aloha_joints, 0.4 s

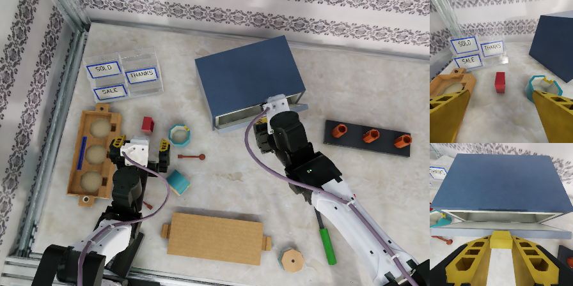R joints 35 114 88 -19 7 8, 457 -13 138, 65 29 -70, 41 -91 0, 26. L joints -5 92 20 51 -8 0, 384 298 79, 93 7 -37, 5 -100 -7, 93. Camera 188 83 946, 24 3 -97, 13 -99 0
[-0.089, 1.612, 0.346, 0.886, -0.139, 0.008, 1.00, 0.612, 1.988, 1.537, -0.337, 0.120, 0.135, 0.28]

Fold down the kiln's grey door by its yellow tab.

[-0.089, 1.612, 0.346, 0.886, -0.139, 0.008, 1.00, 0.646, 1.863, 1.146, 0.036, 0.160, 0.154, 0.25]
